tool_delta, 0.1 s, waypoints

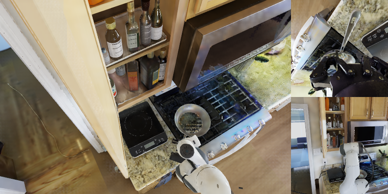R 253 1261 377, 13 91 39, -94 -1 33, 66. Camera 1419, 1 87 50, 100 -1 0

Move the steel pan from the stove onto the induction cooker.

R487501516503496504496
